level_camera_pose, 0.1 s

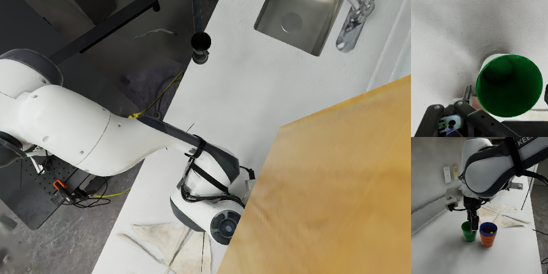R 66 889 -153, 7 100 -5, 18 -6 -98, 88. Camera 966, 0 100 7, 100 0 0
R517722212507600495518494402088

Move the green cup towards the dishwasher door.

R519725212511599495518493402088
